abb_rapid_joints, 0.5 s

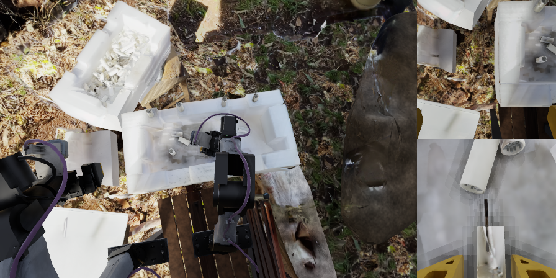R joints -12 122 58 -15 -34 -80, 374 -141 15, 28 50 -82, 93 -35 10, 32. L joints 12 77 98 -84 6 11, 275 194 385, 47 0 -88, 0 -100 0, 93. Camera 167 -130 973, 23 -3 -97, -16 -99 0
T_ROB_R: MoveAbsJ [-12.5,122.3,58.0,-14.5,-33.6,-80.1], vmax, fine, tool0;
T_ROB_R: g_MoveTo 32.1;
T_ROB_L: MoveAbsJ [12.4,77.1,98.4,-83.7,5.7,11.0], vmax, fine, tool0;
T_ROB_L: g_MoveTo 93.0;

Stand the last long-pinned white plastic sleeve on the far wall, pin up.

T_ROB_R: MoveAbsJ [4.7,122.3,68.9,-32.7,7.0,-62.1], vmax, fine, tool0;
T_ROB_R: g_MoveTo 33.0;
